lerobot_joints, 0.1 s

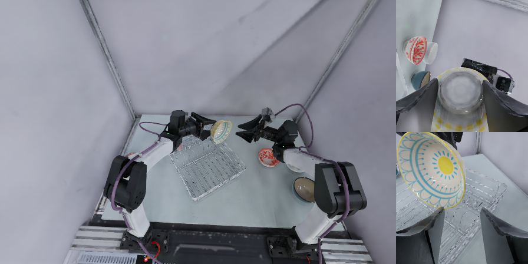R joints 8 104 61 53 -63 11, 427 -99 259, 33 94 9, 94 -33 0, 43. L joints -18 103 74 10 32 -89, 443 31 256, 59 -76 -26, 29 -10 95, 54. Camera -83 70 830, 65 3 -76, 4 -100 -1
{"right_j1.pos": 7.6, "right_j2.pos": 103.6, "right_j3.pos": 61.4, "right_j4.pos": 53.3, "right_j5.pos": -63.4, "right_j6.pos": 10.7, "right_grip.pos": 51, "left_j1.pos": -18.3, "left_j2.pos": 103.2, "left_j3.pos": 74.1, "left_j4.pos": 9.6, "left_j5.pos": 32.0, "left_j6.pos": -89.2, "left_grip.pos": 65}

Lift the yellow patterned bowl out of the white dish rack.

{"right_j1.pos": 11.8, "right_j2.pos": 105.2, "right_j3.pos": 65.0, "right_j4.pos": 49.6, "right_j5.pos": -57.4, "right_j6.pos": 8.3, "right_grip.pos": 41, "left_j1.pos": -18.3, "left_j2.pos": 103.2, "left_j3.pos": 74.1, "left_j4.pos": 9.6, "left_j5.pos": 32.0, "left_j6.pos": -89.2, "left_grip.pos": 45}
